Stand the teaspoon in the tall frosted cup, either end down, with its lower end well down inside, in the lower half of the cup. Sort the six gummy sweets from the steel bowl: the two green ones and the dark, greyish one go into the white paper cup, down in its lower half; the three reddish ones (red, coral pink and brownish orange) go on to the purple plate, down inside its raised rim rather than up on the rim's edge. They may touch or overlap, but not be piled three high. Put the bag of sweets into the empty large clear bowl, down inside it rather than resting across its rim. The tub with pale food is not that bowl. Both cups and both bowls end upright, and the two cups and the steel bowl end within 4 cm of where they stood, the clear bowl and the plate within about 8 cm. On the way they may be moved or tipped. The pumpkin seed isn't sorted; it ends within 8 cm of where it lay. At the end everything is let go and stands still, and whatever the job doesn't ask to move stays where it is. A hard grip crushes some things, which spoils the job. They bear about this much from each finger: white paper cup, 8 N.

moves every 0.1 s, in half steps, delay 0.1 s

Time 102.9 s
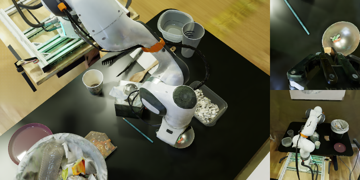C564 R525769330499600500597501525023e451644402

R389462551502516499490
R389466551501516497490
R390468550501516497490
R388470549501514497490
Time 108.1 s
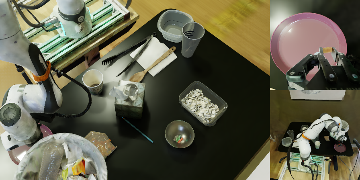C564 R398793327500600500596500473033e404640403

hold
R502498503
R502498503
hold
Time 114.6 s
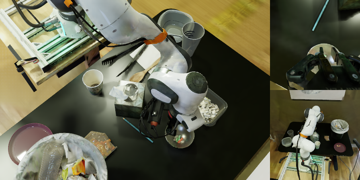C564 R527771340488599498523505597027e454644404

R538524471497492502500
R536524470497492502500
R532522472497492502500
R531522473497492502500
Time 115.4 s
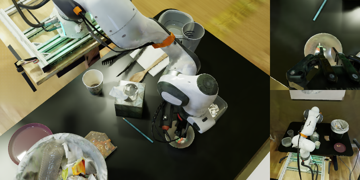C564 R535774339488599497515505599027e459649403

R514518476
R509516476
R508516477
R508516477
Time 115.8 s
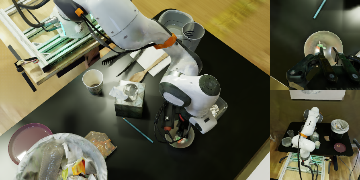C564 R536774338488599497514505599027e460651402

R508516477
R508514482
R508510486
R508504493
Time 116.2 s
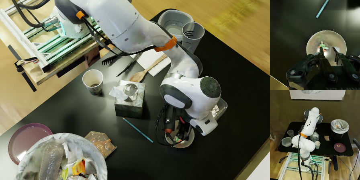C564 R537776336487599495513506599027e460653402

R505498497
R503496501
R500496504
R498496504
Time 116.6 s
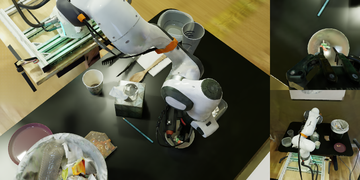C564 R538776335487599495514507599027e461654401

R498498504
R495498503
R495498503
R495498503
R495498503
R495498503
R495498503
R495498503
R497498502
R497498502
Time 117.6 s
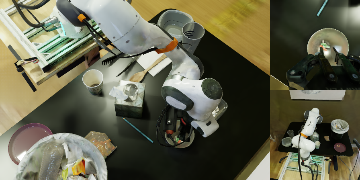C564 R538776335487599495514507599027e461654401

R497496502
R498496501
hold
hold
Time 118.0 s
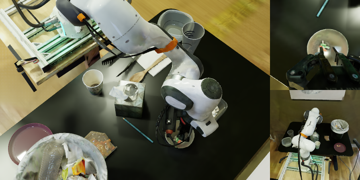C564 R537776336486599495514507599027e461654401

hold
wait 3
R498526497
R494550494
R494548494
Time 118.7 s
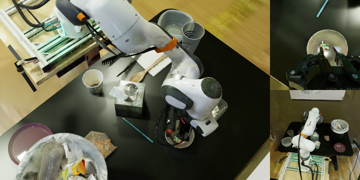C564 R537776336486599495514507599027e461654401

R498558489
R503560489
R506554487
R508548486
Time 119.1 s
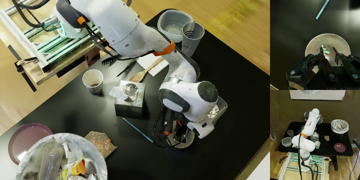C564 R534782337485599496514506599027e461656400

R510542485
R512538484
R512534484
R513532483
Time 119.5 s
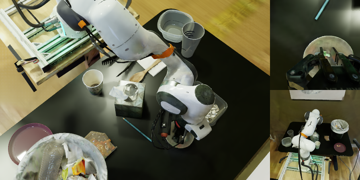C564 R533786337486599497514505599027e461658399

R513530483
R515530482
R514530480
R514530480
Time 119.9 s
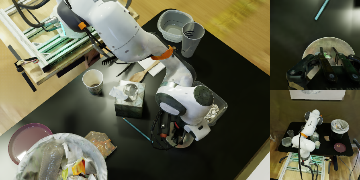C564 R533788337486599497514505599027e461659399

R516530479
R516530479
R517530481
R517532481
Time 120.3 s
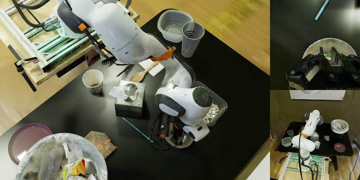C564 R533790337486599497515505599027e461660399

R517528481
R517524481
R517520481
R517518481
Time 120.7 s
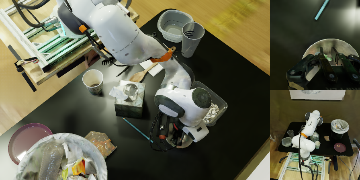C564 R533791337486599497515505599027e461661398

R517520481
R517520481
R514518485
R510514489
R505508493
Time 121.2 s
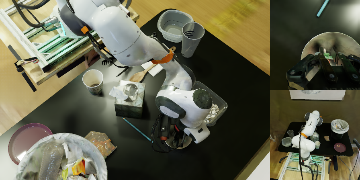C564 R534793335487599495514506599027e463663398

R500508496
R496506498
R494506501
R492506502
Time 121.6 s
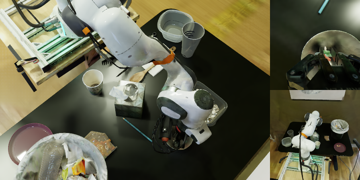C564 R535793334487599495515507599027e463664398

R493506504
R493506504
R493506504501498502473
R493506504501498502473
R493506504501498502475
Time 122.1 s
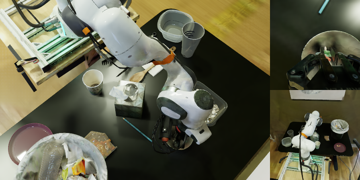C564 R535793334487599494514507599021e463664398

R494504506501500502484
R494504506501500502484
R494504506503500501484
R494504506
R494504506
R494504506
R494504506
R500478507
R502452508
R511424510502500496490
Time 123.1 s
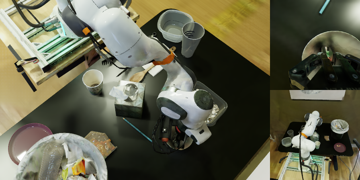C564 R535793334487599494514508599016e463664398

R520398514505500493490
R534378522511500482490
R539370528517500474490
R521398532517498478490
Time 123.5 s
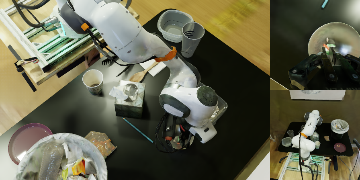C564 R541783332493600493516508598016e462661399

R500432532515496486490
R488462535511496496490
R488476539511496498490
R491478540509496499490
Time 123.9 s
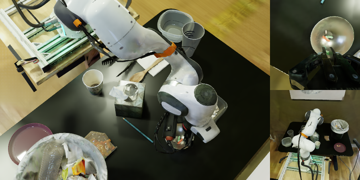C564 R543776331499600496517504599016e459656399

R493476536508496498490
R491476528506496499490
R487482521
R488492516
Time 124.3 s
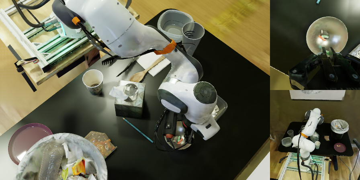C564 R543773334501600499515501599016e458654399

R492500509
R498504504
R503506501
R505504497
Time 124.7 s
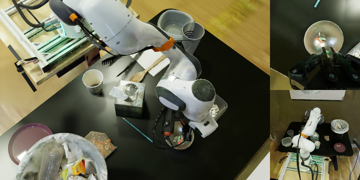C564 R542772336500600500515500599016e457652400

R506502494
R506502494
R506502494
R506502494
R506502494
R506502494
R506502494
R505504497
R503504498
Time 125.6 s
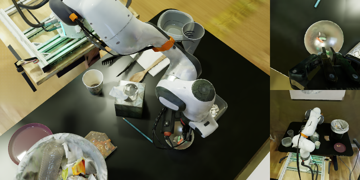C564 R542772336500600500515500599016e457652400

R504506500
R502504499
hold
hold
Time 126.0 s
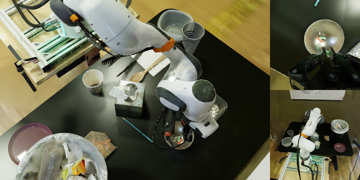C564 R542773336501600500515500599016e457652400

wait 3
R476478514501498502490
R454458529501494502490
R432438542501492502490
R412422556500490500490
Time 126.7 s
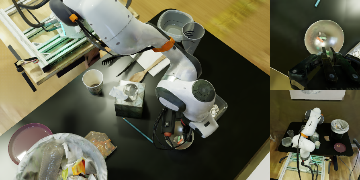C564 R541771336501600500513500599016e455649401

R402418562500490500490
R400422567498490501490
R400430570498490501490
R401436572498490501490
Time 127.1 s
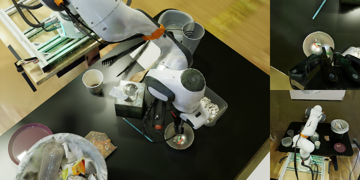C564 R532762341500600501509499600016e448639404

R400442574497490499490
R399444573497490499490
R396448572496492500490
R393450571496492500490
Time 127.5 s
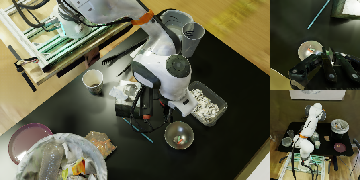C564 R521754348501600502504498600016e440628412

R393454571496492500490
R392456572496492500490
R389462572495492503490
R388466570493492504490
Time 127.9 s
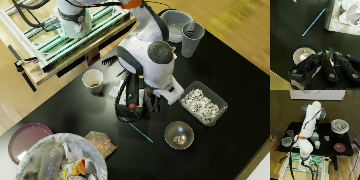C564 R510748356502600503500497600016e435619422

R388472570493492504490
R385476569492492502490
R382482568491492505490
R379486566490492506490
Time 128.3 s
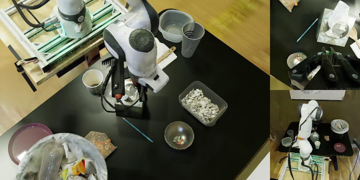C564 R498744364503600505495496600016e433611436

R378492564490492506490
R379496563488492507490
R377504560488492507490
R375508556488494507490
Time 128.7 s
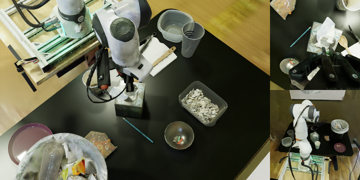C564 R486743373503600505490495599016e436607451

R375514556488494507490
R380518556490494506490
R385524557490494506490
R389528555490494506490
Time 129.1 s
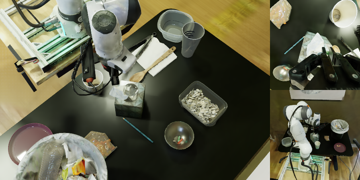C564 R473745380503600504485496599016e437605463

R392534556491494505490
R395540554491494505490
R398546552491494505490
R403552552493494504490
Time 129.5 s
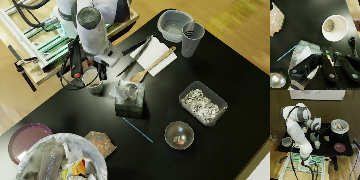C564 R459751388502600503481497598016e437605469

R417562544493494504490
R431570536495496503490
R452556525
R466560517
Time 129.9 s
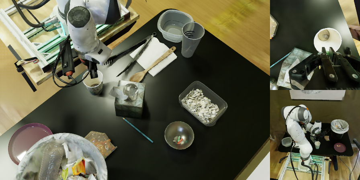C564 R451758393501600501478499597016e436605467

R473558509
R476558507
R482546508
R488542512
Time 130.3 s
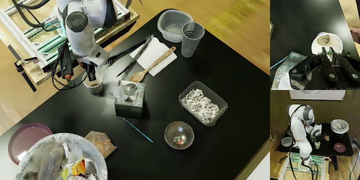C564 R448764393500600501476499597016e434606457

R492536509
R492532507
R493530508
R495528507
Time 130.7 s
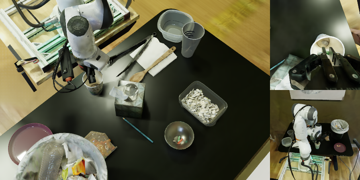C564 R448769394499600501476499597016e431607448

R497528506498506497490
R499526505498506497490
R501522506498506497490
R505516509
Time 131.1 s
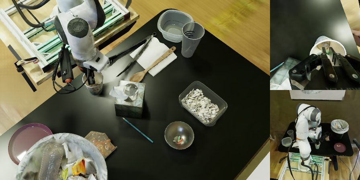C564 R446772393499600501476499597016e427608442

R508508509
R508504509498502497516
R507502508498502497516
R505502509499502498516
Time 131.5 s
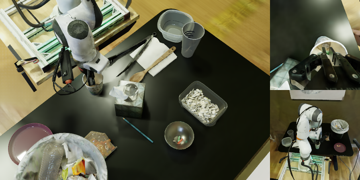C564 R447773393499600501477499597019e425609439

R503502510499502498509
R501502509
R500500507
R498500508
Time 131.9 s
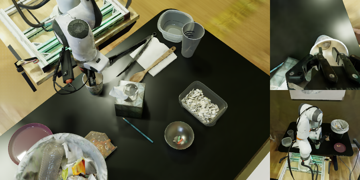C564 R447773394500600500477500597032e425609439

R498498504
hold
hold
hold
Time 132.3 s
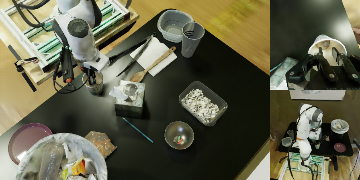C564 R447774395501600501478500597032e425609439

hold
hold
hold
hold
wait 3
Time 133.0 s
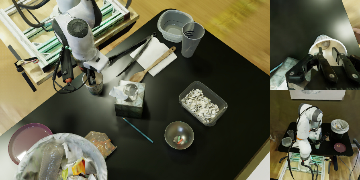C564 R447773394501600500478500598032e425609439

hold
hold
hold
hold
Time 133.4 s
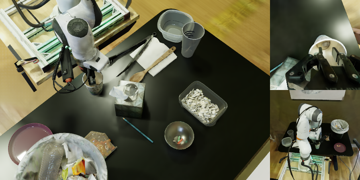C564 R447773394500600500478500597032e425609440

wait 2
R500472500
R500442500
R505406497499498503483e590472686
R510374497499494505483e593476735
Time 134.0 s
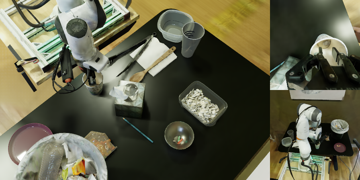C564 R448772393502600501479500598031e428608444

R535360484497486506486e585484733
R565356469494478506495e568494713
R583370456490476506500
R582400454492478507500
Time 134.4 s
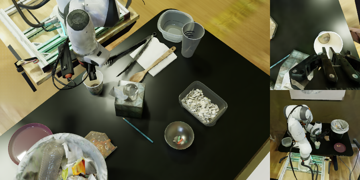C564 R453754390498600499472501596015e438606467

R577430457497482506500
R579448456500484504500
R583458452502484503500
R584464446502486503500
